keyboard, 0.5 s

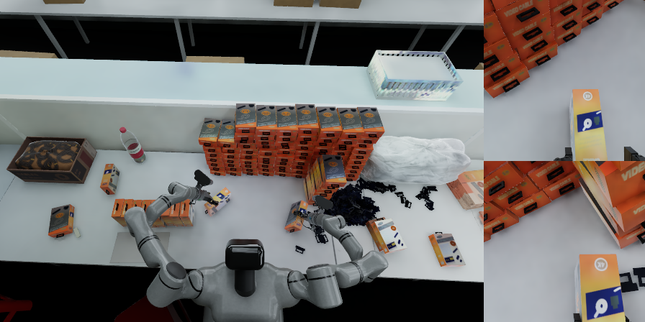R 316 1312 497, -23 87 43, 85 39 -34, 46. L -155 1246 568, 32 90 30, 69 0 -73, 65. Camera 1395, 0 84 54, 100 0 0

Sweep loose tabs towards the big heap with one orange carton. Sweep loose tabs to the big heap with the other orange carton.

R> d27 s12 e1 x17
